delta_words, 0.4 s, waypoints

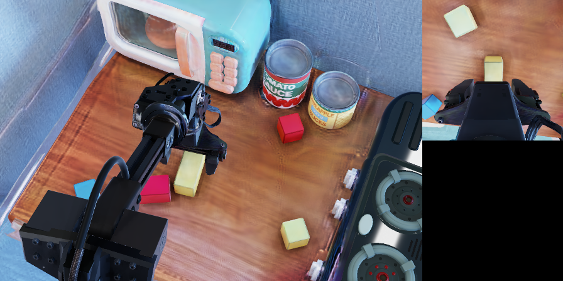R -30 809 389, 1 100 -1, 97 -1 -24, 52. Camera 862, 0 89 46, 100 0 0

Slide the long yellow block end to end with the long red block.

R right 4 down 19 away 3 tipaway 0
